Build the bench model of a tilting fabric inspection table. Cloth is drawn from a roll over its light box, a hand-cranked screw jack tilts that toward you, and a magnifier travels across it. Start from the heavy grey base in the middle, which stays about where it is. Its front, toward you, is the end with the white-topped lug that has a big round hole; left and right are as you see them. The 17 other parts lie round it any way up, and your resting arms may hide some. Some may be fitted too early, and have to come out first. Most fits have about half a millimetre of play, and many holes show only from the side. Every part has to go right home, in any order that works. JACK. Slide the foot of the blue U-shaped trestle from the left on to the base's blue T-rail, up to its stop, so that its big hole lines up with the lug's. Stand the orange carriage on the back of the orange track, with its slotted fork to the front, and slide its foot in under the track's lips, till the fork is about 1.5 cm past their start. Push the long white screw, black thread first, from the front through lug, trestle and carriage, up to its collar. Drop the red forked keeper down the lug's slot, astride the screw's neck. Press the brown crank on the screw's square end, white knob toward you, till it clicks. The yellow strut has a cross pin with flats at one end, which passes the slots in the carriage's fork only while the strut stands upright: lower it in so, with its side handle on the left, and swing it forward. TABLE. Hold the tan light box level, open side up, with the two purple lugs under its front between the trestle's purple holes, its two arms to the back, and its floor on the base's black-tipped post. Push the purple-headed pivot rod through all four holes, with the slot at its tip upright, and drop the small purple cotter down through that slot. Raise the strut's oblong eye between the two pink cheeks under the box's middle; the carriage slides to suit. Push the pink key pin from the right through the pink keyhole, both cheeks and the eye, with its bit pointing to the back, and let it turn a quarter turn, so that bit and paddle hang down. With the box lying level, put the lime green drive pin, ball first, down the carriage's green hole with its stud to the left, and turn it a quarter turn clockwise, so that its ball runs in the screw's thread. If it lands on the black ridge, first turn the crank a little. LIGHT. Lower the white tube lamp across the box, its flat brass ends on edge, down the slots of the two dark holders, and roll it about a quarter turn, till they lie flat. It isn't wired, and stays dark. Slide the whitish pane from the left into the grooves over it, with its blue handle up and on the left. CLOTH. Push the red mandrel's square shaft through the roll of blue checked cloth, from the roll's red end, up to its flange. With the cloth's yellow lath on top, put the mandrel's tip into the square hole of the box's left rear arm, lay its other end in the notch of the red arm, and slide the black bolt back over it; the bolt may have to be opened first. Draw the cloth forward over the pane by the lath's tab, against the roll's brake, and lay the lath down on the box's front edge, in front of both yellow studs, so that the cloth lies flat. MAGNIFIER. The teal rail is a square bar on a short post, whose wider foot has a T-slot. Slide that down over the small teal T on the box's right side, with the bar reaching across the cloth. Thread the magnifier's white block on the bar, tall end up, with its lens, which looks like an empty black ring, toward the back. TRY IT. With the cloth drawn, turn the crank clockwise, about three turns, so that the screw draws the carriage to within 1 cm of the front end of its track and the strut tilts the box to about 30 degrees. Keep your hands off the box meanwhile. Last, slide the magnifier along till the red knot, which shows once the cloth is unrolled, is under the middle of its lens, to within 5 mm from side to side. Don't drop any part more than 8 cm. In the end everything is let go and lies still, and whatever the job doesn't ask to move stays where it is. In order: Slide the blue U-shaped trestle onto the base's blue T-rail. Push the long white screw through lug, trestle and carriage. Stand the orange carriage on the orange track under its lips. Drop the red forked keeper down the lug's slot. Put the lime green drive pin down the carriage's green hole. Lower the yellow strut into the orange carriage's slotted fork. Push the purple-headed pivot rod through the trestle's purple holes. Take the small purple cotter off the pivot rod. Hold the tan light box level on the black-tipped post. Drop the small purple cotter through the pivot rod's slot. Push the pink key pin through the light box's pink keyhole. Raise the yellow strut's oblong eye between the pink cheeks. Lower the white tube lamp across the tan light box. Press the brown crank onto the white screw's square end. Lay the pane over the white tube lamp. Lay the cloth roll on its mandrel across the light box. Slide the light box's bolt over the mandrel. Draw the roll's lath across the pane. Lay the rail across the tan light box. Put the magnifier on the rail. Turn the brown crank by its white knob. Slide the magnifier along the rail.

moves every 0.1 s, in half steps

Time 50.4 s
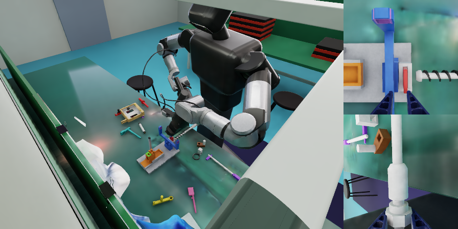C540 R542703465533557425461581544027e493618561 L501688427472591530574501568018e562611361

L508502510501500503500
L505502508
L506502506
hold
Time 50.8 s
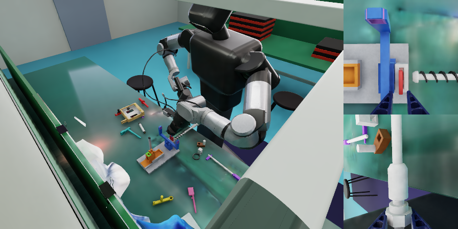C540 R542703465533557425461581544027e493618561 L501688428471591529573502568018e563612361

hold
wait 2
L497510505
L493518507
L494520506
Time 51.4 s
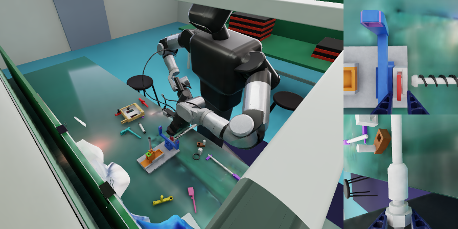C540 R542703465533557425461581544027e493618561 L501690429471591530574502568018e562613362

L496512502
L497510501
L496510502
L496512502
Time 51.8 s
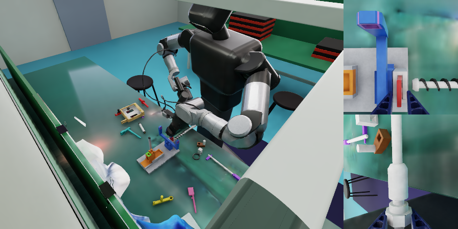C540 R542703465533557425461581544027e493618561 L500692430471591530574502568018e562615363

L496512502
L497512501
L496510502
L497506501
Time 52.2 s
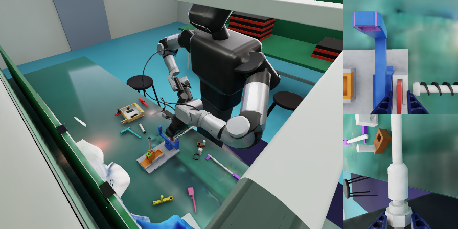C540 R542703465533557425461581544027e493618561 L499694431471591530574502568018e561616364

L498502499500500500483
L498502499498500499483
L499502497499500497495
hold
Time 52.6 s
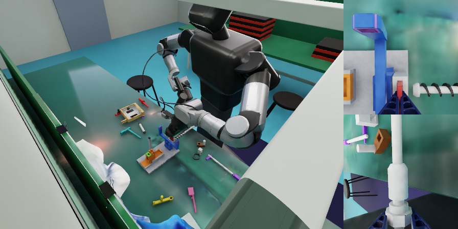C540 R542703465533557425461581544027e493618561 L499694431471591530574501567004e561616364

hold
hold
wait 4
L501488498
L501474498
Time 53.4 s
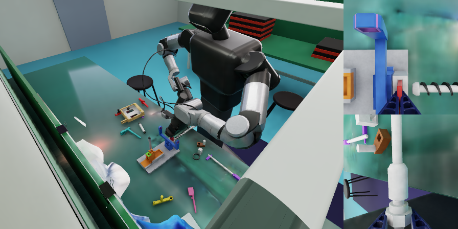C540 R542703465533557425461581544027e493618561 L499693431472591530574501568004e560615364

L498464499
L498462499
L498462499
L498464499
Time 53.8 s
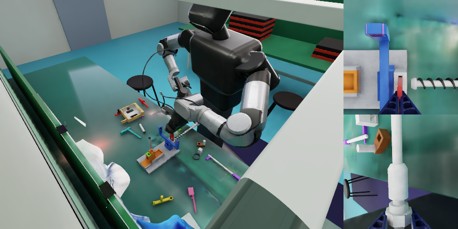C540 R542703465533557425461581544027e493618561 L500686431472591530574500568004e560612363

L497476501
L496490500
L497496498
L497496498
L497496498
L497496498
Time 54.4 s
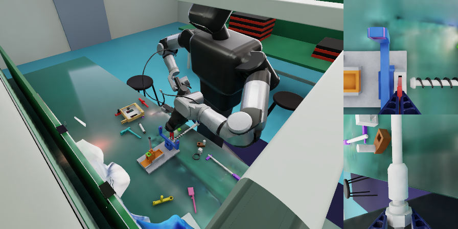C540 R542703465533557425461581544027e493618561 L499684431472591530574501568004e559611362

hold
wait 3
R494500494
R489498488
R490500489
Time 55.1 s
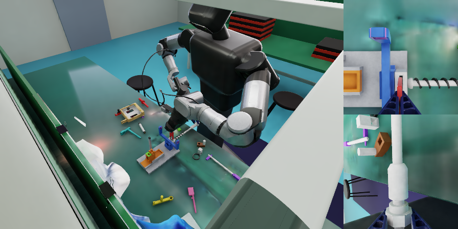C540 R541703464533557425461581544027e492618561 L499684431472591530574501568004e559611362

R493500493
R492500495
R490500494
R492502495
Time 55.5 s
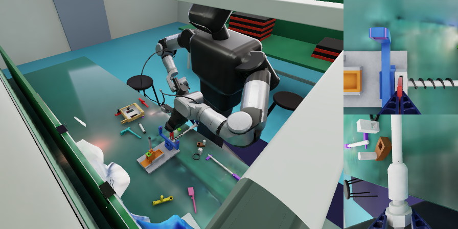C540 R540703463533557425461581544027e491618559 L499684431472591530574501568004e559611362

R493500493
R491500492
R494500494
hold
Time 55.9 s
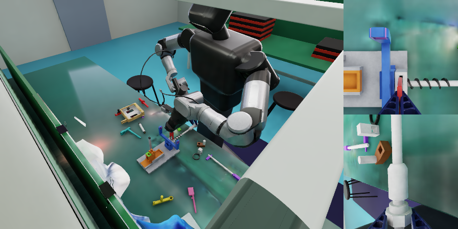C540 R538703461533557425461581544027e490618558 L499684431472591530574501568004e559611362

hold
hold
R493500493
R484500488
R481500485
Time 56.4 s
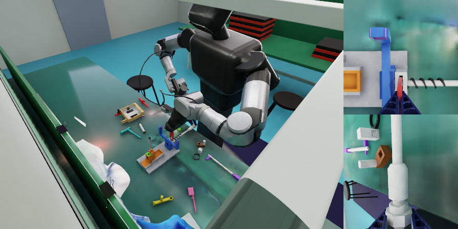C540 R537703460533557425461581544027e488618557 L499684431472591530574501568004e559611362

R484500485
R485500486
R488500490
R489500491
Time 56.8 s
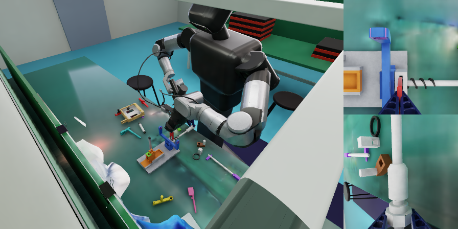C540 R534703457533557425461581544027e486618554 L499684431472591530574501568004e559611362

R493500496
R493500496
R493500496
R491500492
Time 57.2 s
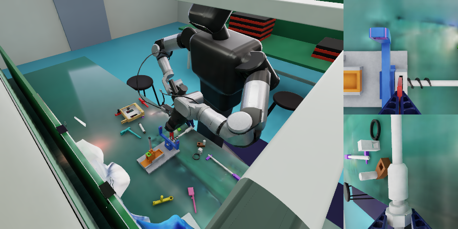C540 R533703456533557425461581544027e485618553 L499684431472591530574501568004e559611362

R491500492
R493500496
hold
hold
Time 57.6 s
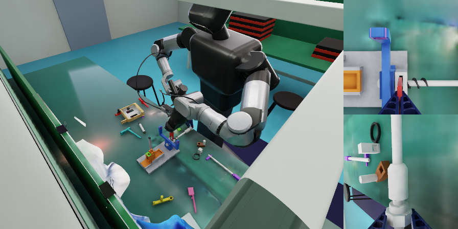C540 R532703455533557425461581544027e483617551 L499684431472591530574501568004e559610362

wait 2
R488500490 L493484493502502501497
R475500477 L484470485
R469500473 L463470469
R475500477 L450478459503500502497
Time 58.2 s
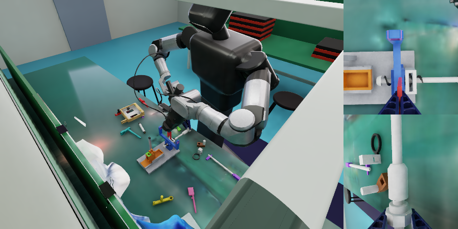C540 R527703451533557425461581544027e479616547 L495679426472591531575500566004e559607361

R482500484 L455484462
R480500483 L455492459
R477500481 L449498458
R480500483 L454498461
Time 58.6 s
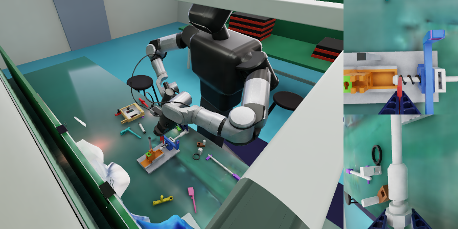C540 R523703447533557425461581544027e475615542 L485678417472590532575500566004e557604361

R480500483 L454498464
R480502480 L449498458
R480500483 L452498460
R479500484 L454500461e479510515
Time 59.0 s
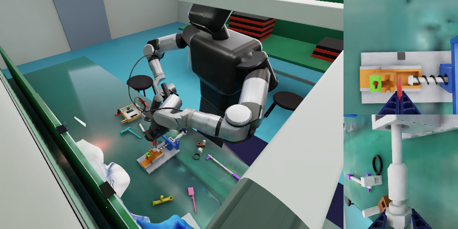C540 R519703444533557425461581544027e472613536 L476678409471590532575500566004e554604363

R477500481 L450500459e473512521
R479500482 L455500462
R491502492 L465512469
L472522477
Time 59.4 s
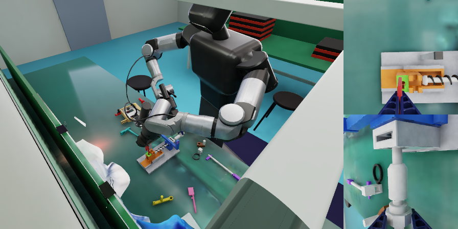C540 R516703441533557425461581544027e470611532 L468679402471590532575500566004e549606366

L479524482
L483516487
L492516495
L498518503
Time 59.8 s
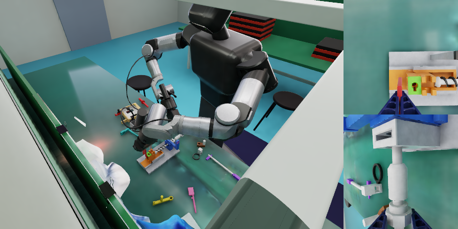C540 R516703441533557425461581544027e470611532 L465682399471590532574500567004e547607368

L502520504
L505520503
L503516502
Re506506509 L505516503
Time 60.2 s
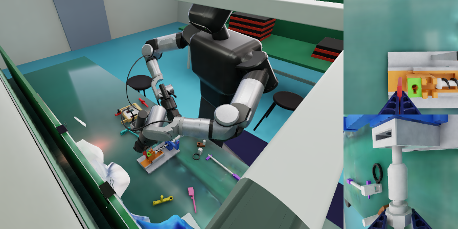C540 R516703441533557425461581544027e470611532 L465685400471590532574500567004e547608369

Re505506510 L505516503
R496500500 L504516505
L502512504
L503508502
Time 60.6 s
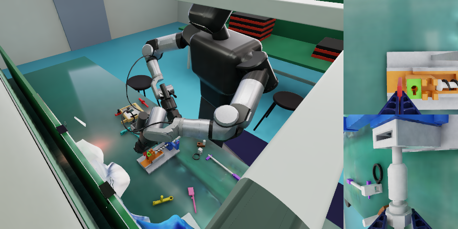C540 R516703441533557425461581544027e471612533 L465686400471590532574500567004e547609369

L503506502
L503506502
L503506502
L503506502
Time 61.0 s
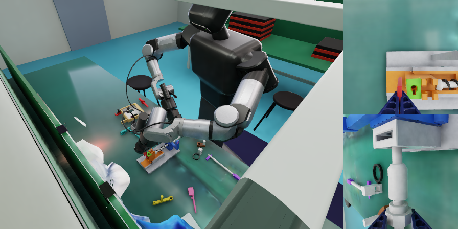C540 R516703441533557425461581544027e471612533 L465687400471590532574500567004e547609369

hold
hold
hold
R495500497 L502500504
R489500491 L506500506498500499497
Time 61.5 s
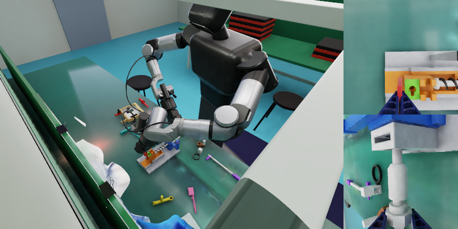C540 R515703441533557425461581544027e470612533 L466687401471590532574500567004e547609369

R489498488 L503500502
R491498487
R492500490
R492500490
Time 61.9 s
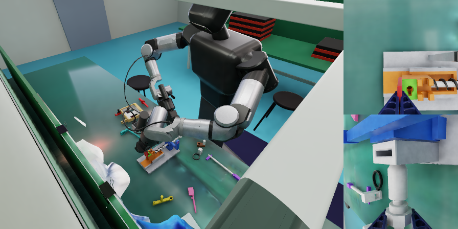C540 R512703439533557425461581544027e469611530 L466687401471591532574500567004e547609369

R495500492
R494500494
R495498492
R494500491
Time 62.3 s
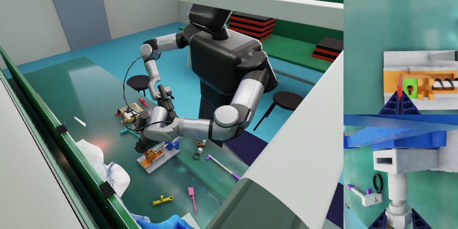C540 R511703437533557425461581544027e468610528 L466687401472591531574500567004e547609369

R494500494
hold
hold
hold
R492500490503500502490
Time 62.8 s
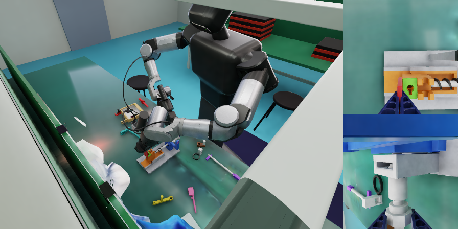C540 R510703437533558425460580544027e468610527 L466687401472591531574500567004e547609369

R483500482507500504490
R485498486
R488500490509500508490
R489502488515500514490
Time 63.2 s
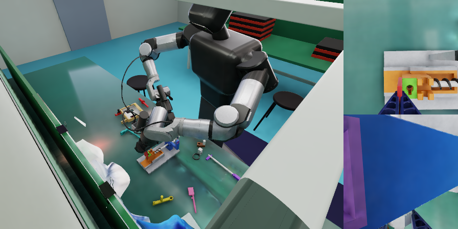C540 R507704434530564429456575549027e467608524 L466687401472591531574500567004e547609369

R489498491512500510490
R491498492509500508490
R491500492509500508490
R494498491509500508490
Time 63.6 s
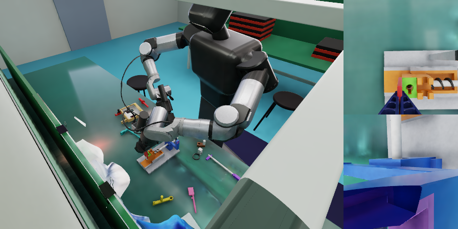C540 R505704432525571434451568555027e467609524 L466687401472591531574500567004e547609369

R494498494509500508490
R493500493507500507490
R494500491506500506490
R494500494504500505490
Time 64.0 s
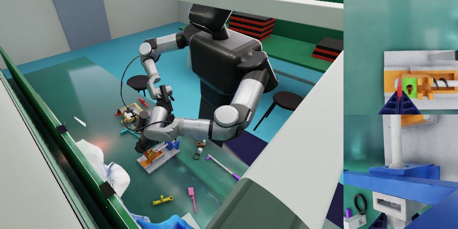C540 R504704431521576438448562559027e467609523 L466687401472591531574500567004e547609369

hold
hold
hold
hold
R500498500500500500516
